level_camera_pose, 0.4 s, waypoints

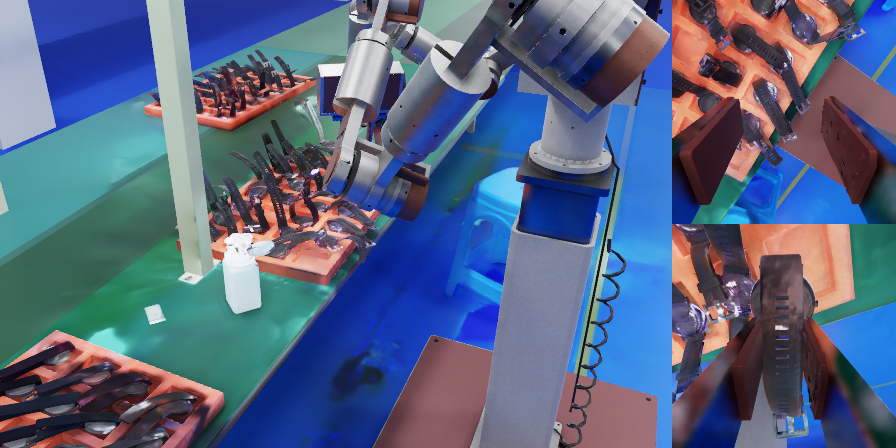R 112 586 1415, 14 99 -6, 69 -5 72, 19. L 38 483 1195, -4 97 24, 99 0 15, 44. Camera 701, 0 49 87, 100 0 0
R528647604514599494569495572019 L510621549496597524599500515044

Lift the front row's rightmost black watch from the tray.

R516635582509599488595496532007
